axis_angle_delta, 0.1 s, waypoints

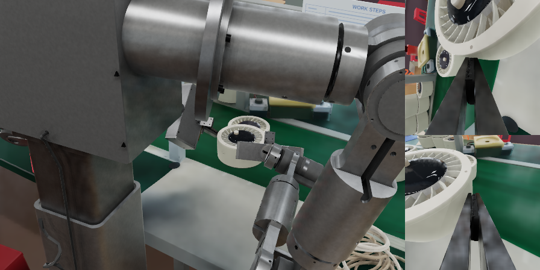R 549 -175 141, 81 30 -51, 32 -95 -5, 0. L 563 -10 148, 62 -39 -68, -76 -7 -65, 0. Base. Camera -576 -516 887, 77 37 -51, 43 -90 0

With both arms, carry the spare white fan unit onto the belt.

right position: 0.0 0.1 0.0
left rotation: -0.48 0.46 0.74 0.2
base: 0.9 -0.5 0.0
